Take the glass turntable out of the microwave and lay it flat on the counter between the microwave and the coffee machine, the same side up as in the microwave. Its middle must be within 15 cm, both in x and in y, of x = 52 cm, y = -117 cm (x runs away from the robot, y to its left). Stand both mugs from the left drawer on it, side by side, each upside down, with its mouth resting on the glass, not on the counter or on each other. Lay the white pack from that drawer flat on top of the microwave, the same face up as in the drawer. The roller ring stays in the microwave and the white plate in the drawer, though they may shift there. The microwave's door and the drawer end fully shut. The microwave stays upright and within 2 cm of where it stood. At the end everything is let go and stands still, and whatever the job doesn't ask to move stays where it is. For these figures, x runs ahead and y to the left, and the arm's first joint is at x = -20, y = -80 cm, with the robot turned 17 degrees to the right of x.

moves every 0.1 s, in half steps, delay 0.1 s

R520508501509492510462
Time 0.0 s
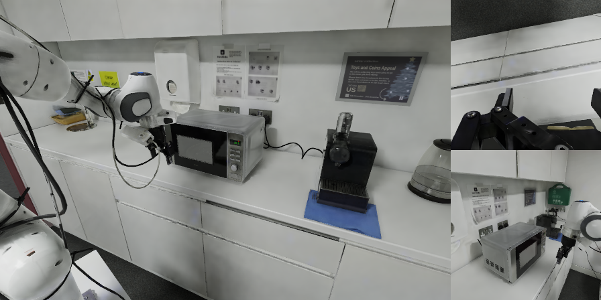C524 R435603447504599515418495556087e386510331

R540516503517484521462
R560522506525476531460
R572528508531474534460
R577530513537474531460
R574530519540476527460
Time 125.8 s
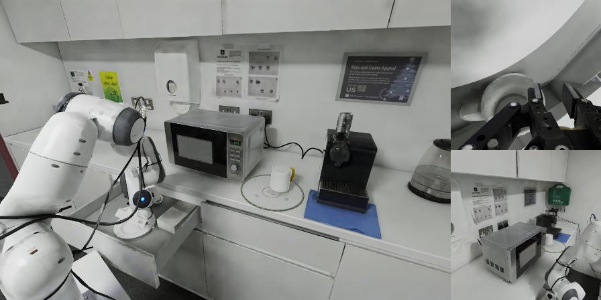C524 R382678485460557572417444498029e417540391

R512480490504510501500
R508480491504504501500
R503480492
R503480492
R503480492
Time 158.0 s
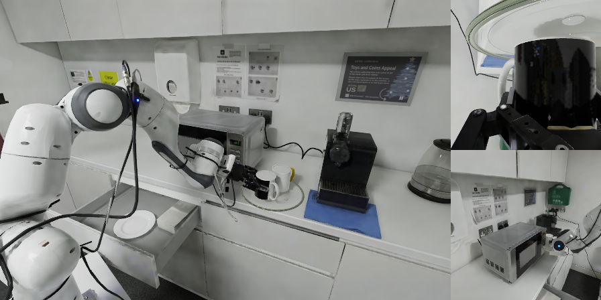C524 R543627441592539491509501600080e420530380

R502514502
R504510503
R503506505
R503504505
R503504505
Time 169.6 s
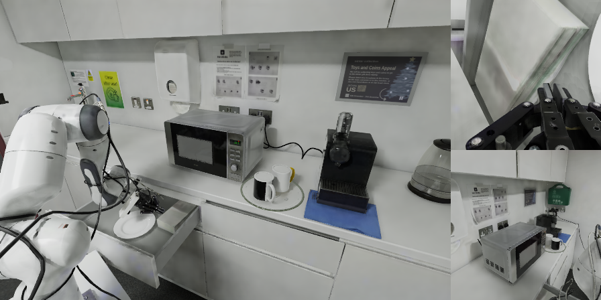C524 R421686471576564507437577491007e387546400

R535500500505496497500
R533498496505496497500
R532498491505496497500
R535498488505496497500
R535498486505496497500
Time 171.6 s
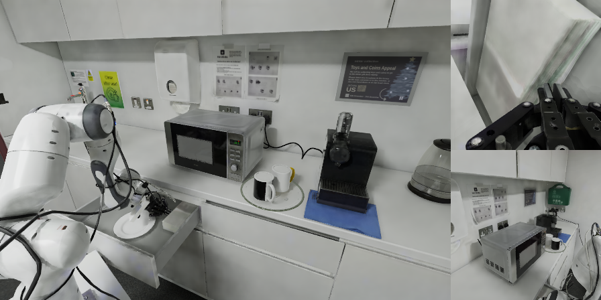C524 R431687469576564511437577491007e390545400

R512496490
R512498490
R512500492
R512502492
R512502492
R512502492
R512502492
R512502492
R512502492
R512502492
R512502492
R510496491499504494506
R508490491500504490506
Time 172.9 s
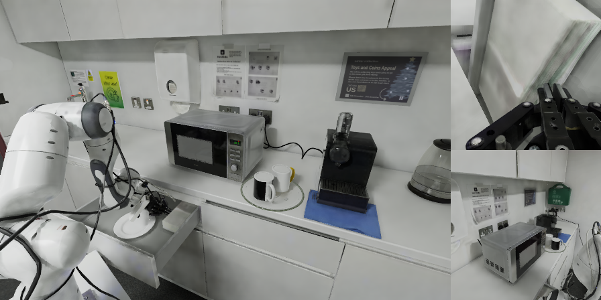C524 R431686468576564512437577491009e390544399

R508484489500504486513
R510476490499504480508
R512472490500502476519
R514468490501504470512
R516470491499502469517
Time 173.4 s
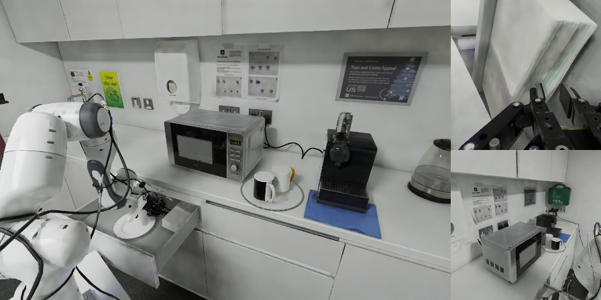C524 R429684468580559512441580492033e388544399

R520472489495500469508
R522482490491498472509
R522490490486496475500
R520496489482494477500
R520500491478494476500
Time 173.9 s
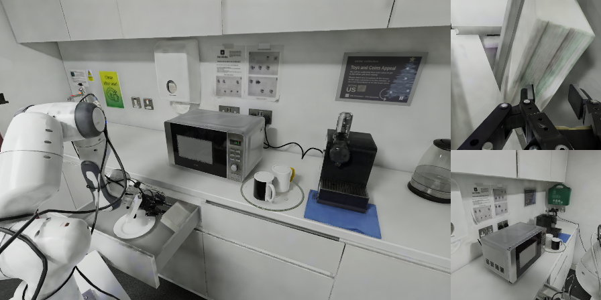C524 R430679467586549513453587488043e384544399

R520502491478492476500
R519502493478492476500
R519504493476492476506
R519502493476492476506
R517504495481496481505
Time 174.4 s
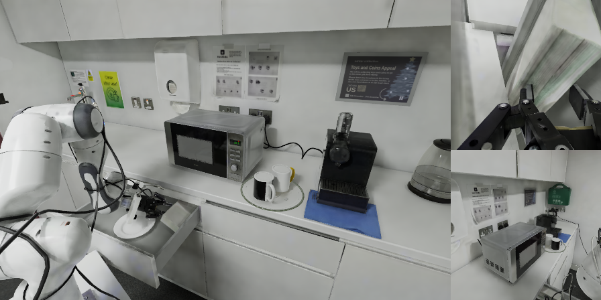C524 R431678465590541514463590475050e382545399

R514506498488498486500
R512508502492500488500
R512508502493502491500
R510508504495502491500
R510510504495502491500
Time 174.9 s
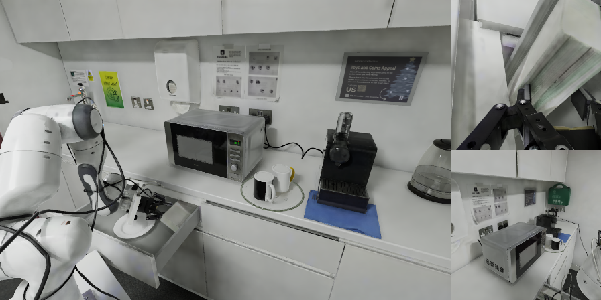C524 R432677464591539514466590472050e381546400

R510510504495502491500
R510510504495502493500
R510510504495502493500
R510510504495502493500
R510510504495502493500
R510510504495502493500
R510510504495502493500
R511508506497502493500
R513504508499504494500
R512502510501504494509
R514498511501504496509
R516496513503506496511
R514494515505506497500
R513492516506506499507
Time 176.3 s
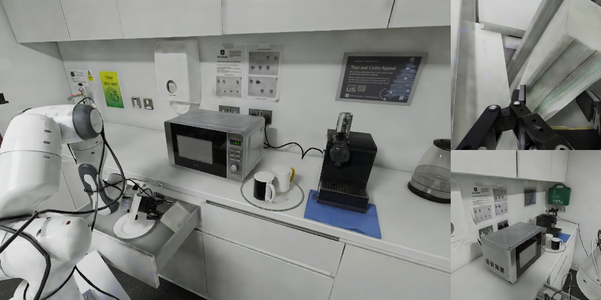C524 R434677464592538513467590473064e382546400

R509492520506506501500
R508494515514508502500
R508496514520510503500
R509498508526512504500
R509500506528512505500
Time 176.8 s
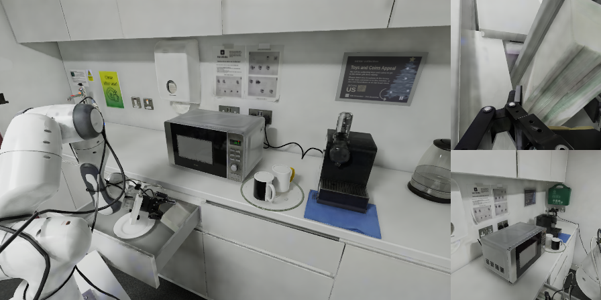C524 R436676464592538512464592483067e382546400

R510500504528512505500
R510502504530510505500
R510502504530510505500
R510502504530510505500
R510502504530510505500
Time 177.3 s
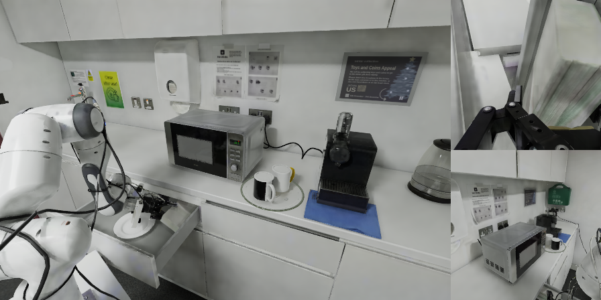C524 R439677461592538511461592503067e383546400

R508502503530510505500
R503504507522506504486
R498506510514504502486
R496506511506502501479
R500502510503502496489
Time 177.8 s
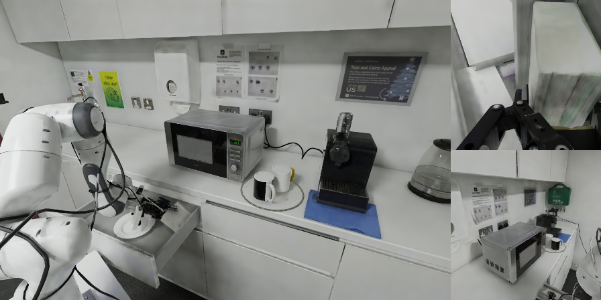C524 R439678461591540512458589517053e383545399

R500502510503502496460
R502500511501502494460
R505498509501502494460
R505498509501502494460
R505498509501502494460
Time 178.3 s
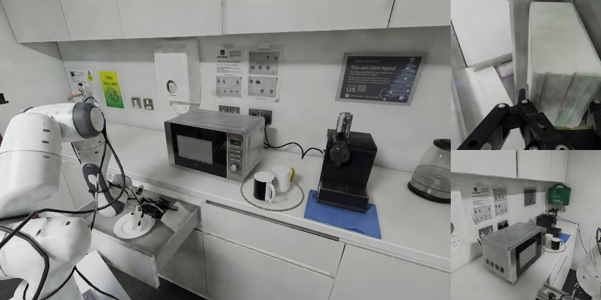C524 R439679461591540512458589517047e383545399

R505498509
R505498509
R505498509
R505498509
R505498509
R505498509
R505498509
R505498509
R505498509
R505498509
R505498509
R505498509
R505498509
R505498509
R505498509
R505498509
R505498509
R493496507497500493490
R481492503495500493490
R466488498491504490490
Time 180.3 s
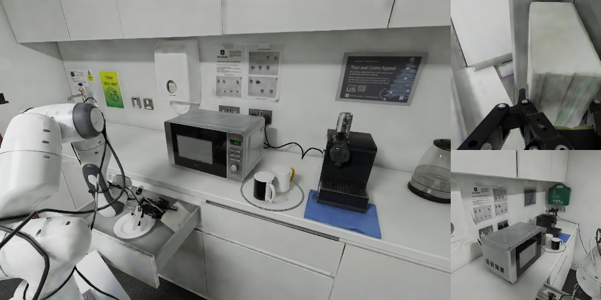C524 R438679461591539512459590517047e383546400

R451484492488506490490
R430482484483512491490
R414480479483516493490
R400476479485522495490
R392474482486526500490
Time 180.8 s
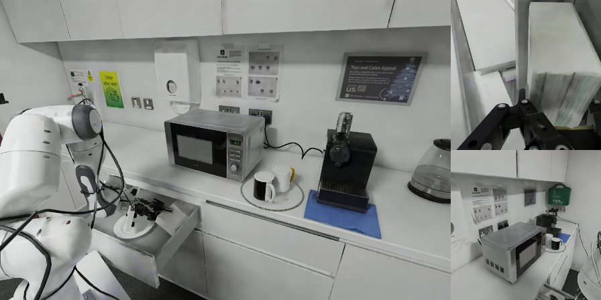C524 R431677455593536502464592513047e380547400

R386474481487532502490
R382472480487536506490
R408476492491526505490
R409472489490524510490
R408468480491524517490
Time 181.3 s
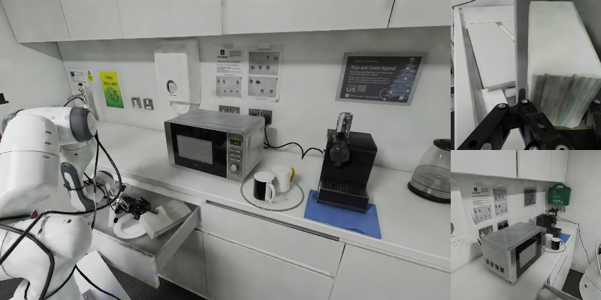C524 R417674449591538482464592514047e376547399

R414470481491522517490
R417438474492514521490
R424408469494510523490
R434374460496504524490
R443350454498498524490
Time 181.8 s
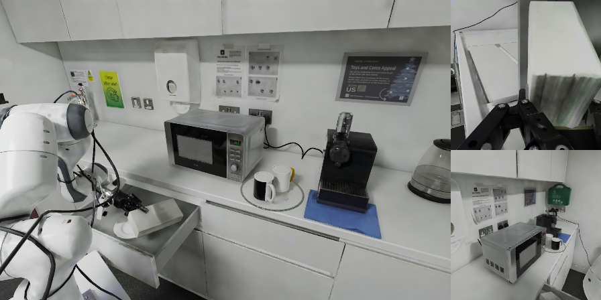C524 R407665444585543471460590516047e377540394

R460334459501490518490
R475328465502484513490
R487326471503482507490
R493330479505480505490
R498332486506476503490
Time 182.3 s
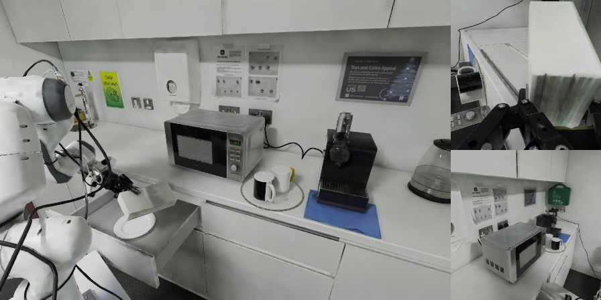C524 R406635440585546476457589516047e380523375

R501332492506474499490
R508332503507472497490
R510334514507470495490
R517340531507470495490
R521344544505470495490
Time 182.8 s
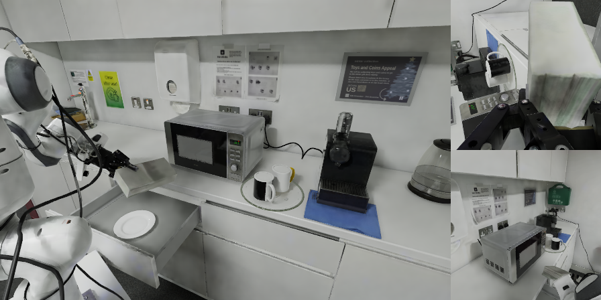C524 R411606440589544487458590516047e385513354

R526348559505470493490
R529352570505470493490
R529354580505470493490
R527354590505468495490
R528358598505468495490
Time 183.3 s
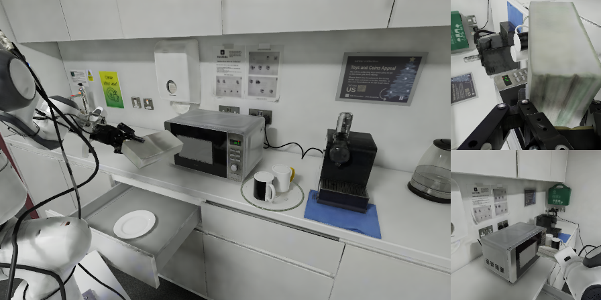C524 R421580449593537500463592515047e388510342

R532360601505468495490
R539376606503470494490
R544390611503472496490
R546420611500478498490
R544442611500480498490
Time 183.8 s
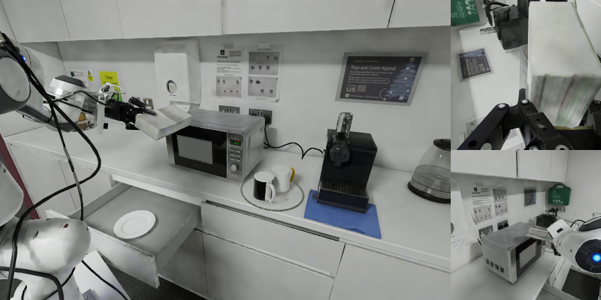C524 R433560462594533512465593515047e390510340

R540458610500482498490
R539474614498484500490
R541482617498486500490
R543486619498488500490
R527486606498488500490
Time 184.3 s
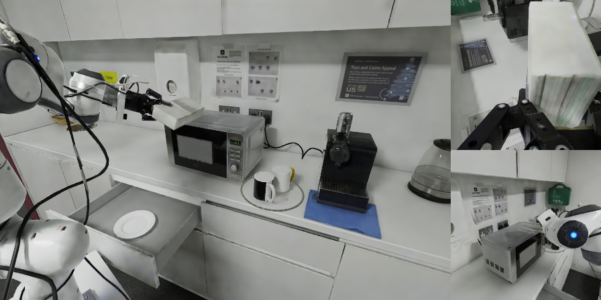C524 R446556473593533514465593514047e391511346

R529486606498488500490
R530486611498486500490
R539484616498486500490
R529484604498486500490
R533484607500486500490
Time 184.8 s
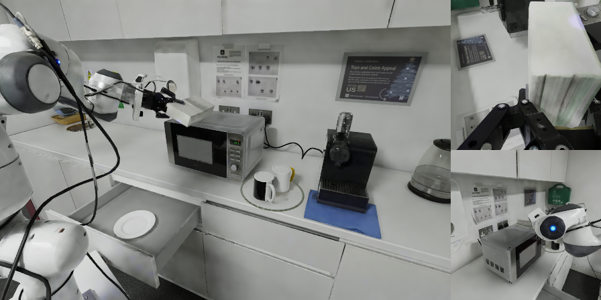C524 R457557483593533513465593514047e393513356

R534484611500486500490
R539484616500486500490
R529484606498488498490
R532486609498488498490
R534486613500486498490
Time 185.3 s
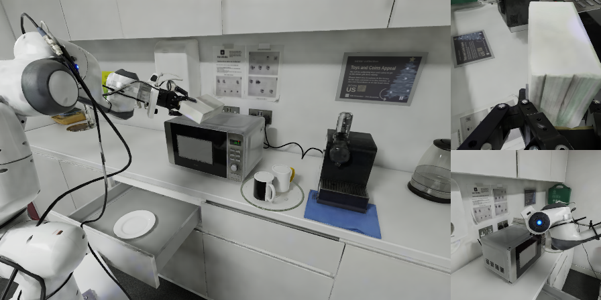C524 R468558493593533513465593514047e396517366

R540484620500486498490
R530484609500486498490
R532492611500486500490
R527500614500486500490
R520500609500486500490
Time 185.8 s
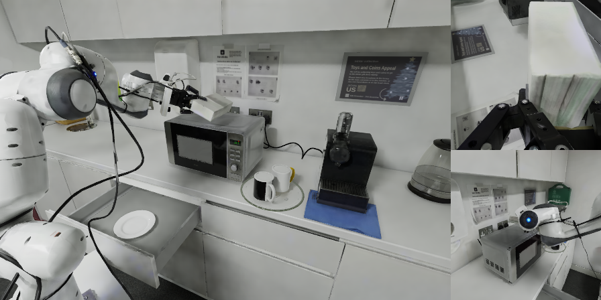C524 R478558503594533513466593514047e399523376

R511512601500486500490
R498520593500486502490
R490522585500486502490
R485514575502488502490
R482510568502488502490
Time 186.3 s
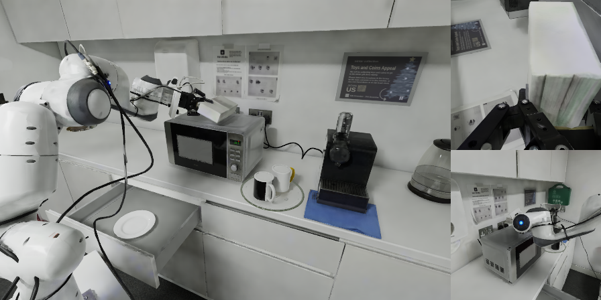C524 R483564510594532513466593513047e402528384

R481506564502488502490
R480506559502488502490
R478506557502488502490
R477506553504486503490
R477508551504486503490
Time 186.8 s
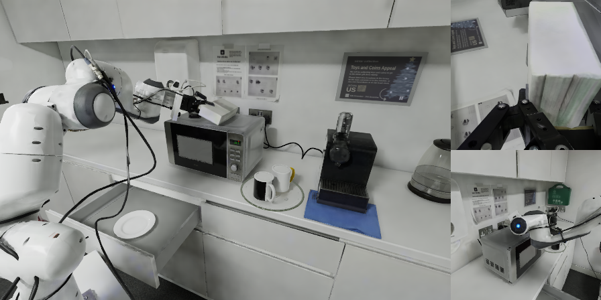C524 R484567513594532513466593512047e402531387

R476506549504488503490
R476502547504488503490
R476500547504488503490
R476500547504488503490
R476500547504488503490
R476500547504488503490
R477500541504490503490
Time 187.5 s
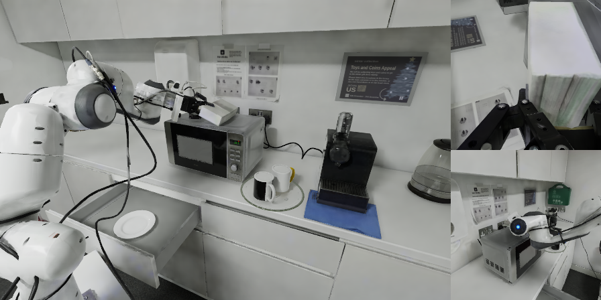C524 R483568515593533515465593512047e403532388

R481498529502492500490
R487496518
R493496507
R498496500
R501496496
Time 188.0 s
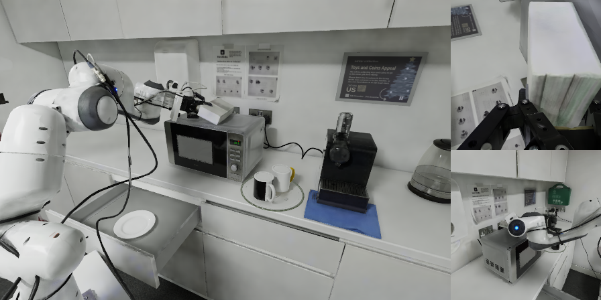C524 R481568519593533519465593512047e402533389

R501496494
R501498494
R501498494
R501498494
R501498494
R501498494
R501498494
R501498494
R501498494
R501498496
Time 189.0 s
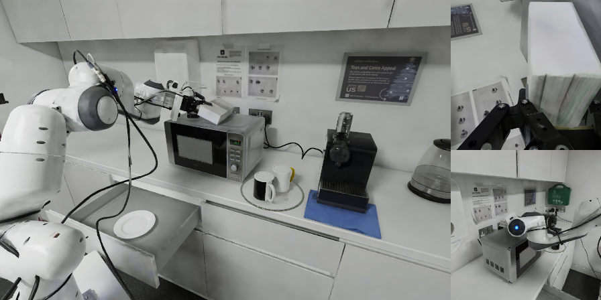C524 R481568519593533519465593512047e402533389

R499500496
R499500496
R499502496
R499502496
R498502498
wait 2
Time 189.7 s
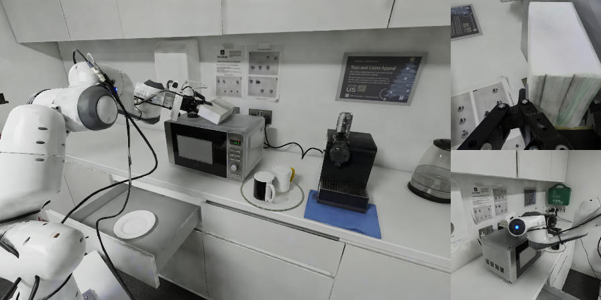C524 R481568519593533519465593512047e402533389

hold
R504498499501502506514
R509496497504502511508
R513496498507502521520
R512500502509500528515
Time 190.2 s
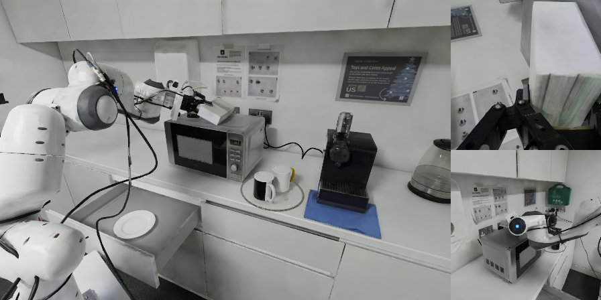C524 R482567518592535518462592513057e403532388

R511504508511498532518
R510508512512498535509
R508514515512498537514
R503518519514498537506
R494520523513498533510
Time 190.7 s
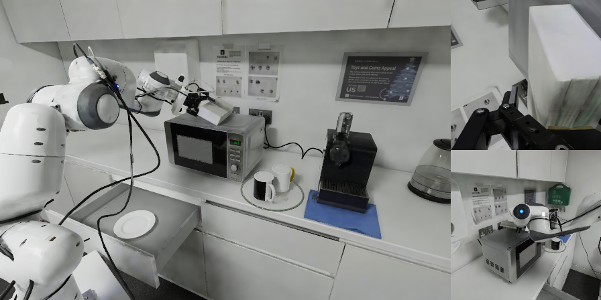C524 R484567517583551521445582519082e406530386

R485520526511498530500
R473518530508498524500
R460516534507498517500
R449500538506498513500
R440488541504500511500
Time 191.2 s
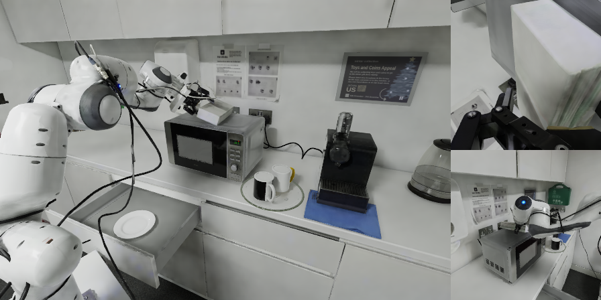C524 R479568519576560525436573522086e406530385

R429476522499500506500
R421474509495500503500
R437488501493500503500
R441500478490498500485
R445512456487496496485
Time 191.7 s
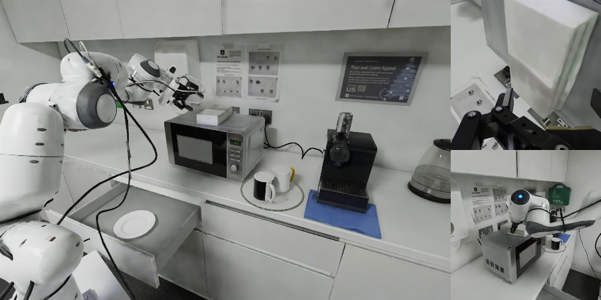C524 R466561521576560526435573520084e403528384

R442520435483494493488
R452520437485496493500
R449518430485496491489
R446516424483496491489
R441518419484496489492
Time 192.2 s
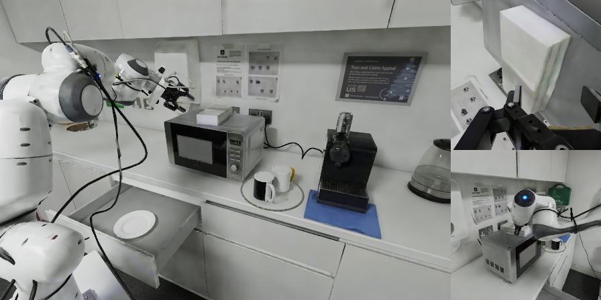C524 R456562512577560524437577511060e399522376

R451518431486496489500
R451516431486496489490
R450516427486496489489
R444516422486496489490
R454514435488496490500
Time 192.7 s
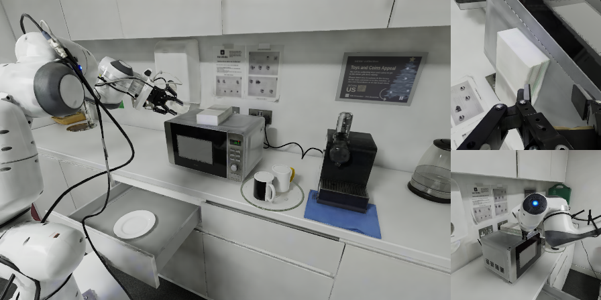C524 R445563500579557522441581501050e395517366

R453516433489496492491
R453518431489498492491
R448522426487498492493
R459518440491498492500
R459522440495500495493
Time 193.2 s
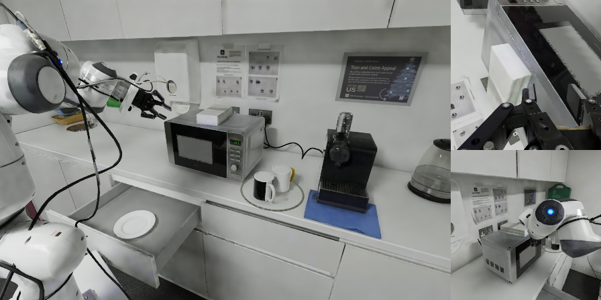C524 R434565488580556520444583492040e391513356

R460530436496504499493
R455538429498506502494
R463534443500506502500
R461542441503510509500
R460552436506514513500
